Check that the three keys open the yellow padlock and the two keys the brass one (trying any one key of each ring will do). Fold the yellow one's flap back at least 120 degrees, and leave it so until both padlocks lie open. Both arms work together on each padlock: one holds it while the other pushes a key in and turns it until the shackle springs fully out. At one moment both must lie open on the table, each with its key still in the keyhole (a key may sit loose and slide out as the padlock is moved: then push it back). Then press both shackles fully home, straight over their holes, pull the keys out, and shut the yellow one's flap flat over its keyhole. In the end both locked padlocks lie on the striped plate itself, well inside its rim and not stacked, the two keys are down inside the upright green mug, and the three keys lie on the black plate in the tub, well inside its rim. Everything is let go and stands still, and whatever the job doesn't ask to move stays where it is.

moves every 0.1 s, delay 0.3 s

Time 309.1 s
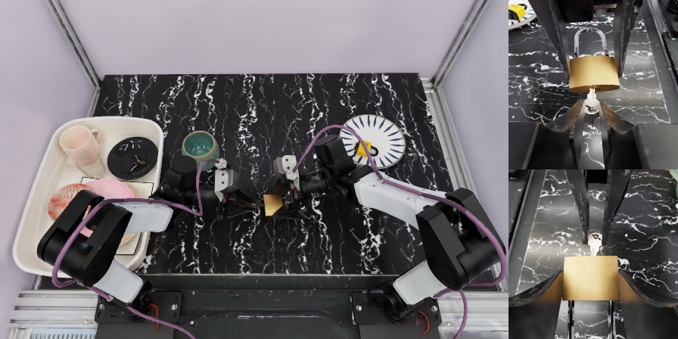C560 R504711347408540493493502600057 L497710348599517499499501400019

R513509502495504494490 L485510499494499502490
R513509502495504494490 L485510500494498502490
R513509502495505494490 L491510500494497502490
R513509502495505494490 L497510500494497502490
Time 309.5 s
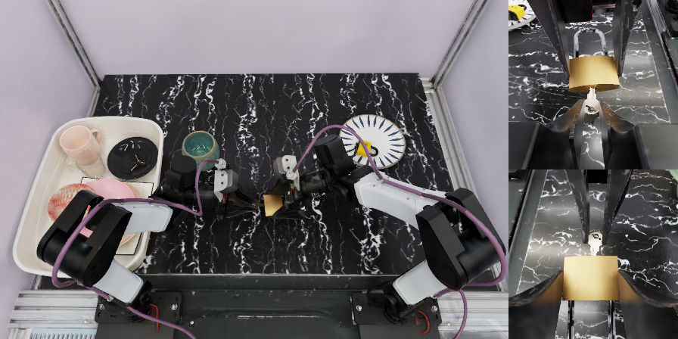C560 R504711347408540493493502600057 L497710348599517498498501400019

R513509502495505494490 L501510501494496502490
R513509502496505494490 L504509502495495502490
R512508503497504495490 L505508503496495502490
R510507503498504495490 L504507504497496501490
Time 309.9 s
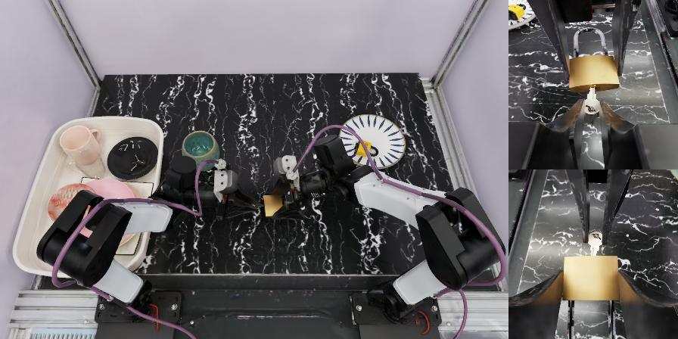C560 R504711347409540493493503600057 L497710347599517498498501400019

R508505503498503496490 L504506505497497501490
R504503502500502497490 L506504505498497500490
L509500504
R497497501503499501490 L510498504
